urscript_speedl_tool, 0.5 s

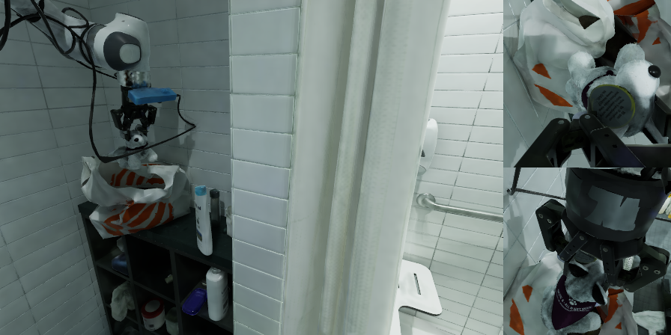R -378 168 788, -18 97 18, -58 4 -82, 51. Camera 502, 0 33 94, 100 -1 0

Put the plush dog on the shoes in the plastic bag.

speedl(in_tool([0.027, -0.004, 0.123, -0.01, -0.01, 0.00]), a=5)
rq_move(221)
